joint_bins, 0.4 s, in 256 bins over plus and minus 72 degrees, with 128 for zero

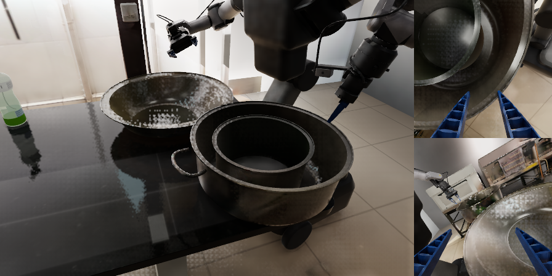R joints -1 -65 3 -76 26 -88 9, 305 -263 248, 21 98 -3, 88 -20 -43, 101. L joints -57 138 -93 -111 -37 -49 12, 170 489 220, 21 -24 -95, -88 -46 -8, 45. Camera 857 947 613, -41 -73 -54, -88 48 1

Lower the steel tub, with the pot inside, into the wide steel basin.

120 141 140 102 123 163 152 229 125 121 119 147 146 128 119 136
